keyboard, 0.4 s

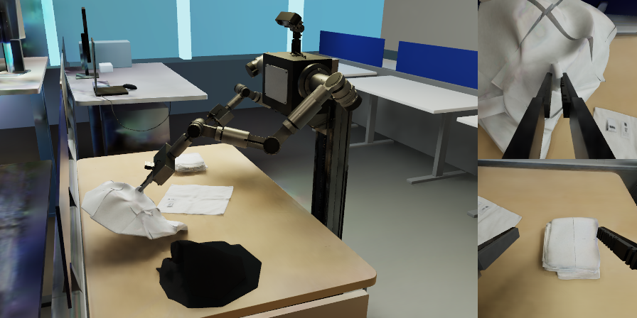R -192 656 2202, -73 62 -28, -38 -3 92, 92. L -363 670 1525, -67 74 7, -12 -20 97, 9. Base. Head 0 50. Camera 862, 0 34 94, 100 0 0

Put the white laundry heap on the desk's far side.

L> a1 f50 s2 x9
